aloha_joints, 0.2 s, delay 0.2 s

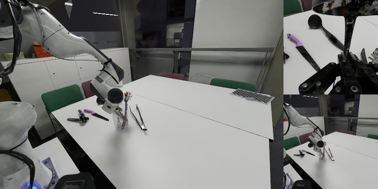R joints 50 12 -59 -143 98 116 37, 525 94 200, 44 75 -48, 86 -50 0, 10. Camera 107 -586 586, 65 64 -42, 68 -73 -6
[0.881, 0.217, -1.031, -2.496, 1.717, 2.031, 0.638, 0.12]

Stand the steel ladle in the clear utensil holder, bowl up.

[0.889, 0.213, -1.036, -2.505, 1.713, 2.050, 0.643, 0.28]
